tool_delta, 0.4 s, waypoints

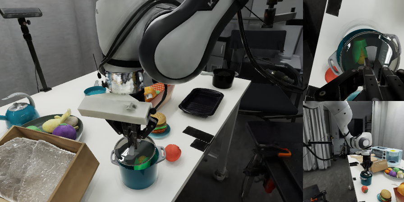R -53 340 389, 2 100 5, -96 0 28, 11. Camera 459, -1 48 87, 100 2 0

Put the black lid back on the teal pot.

R499494495499499499489
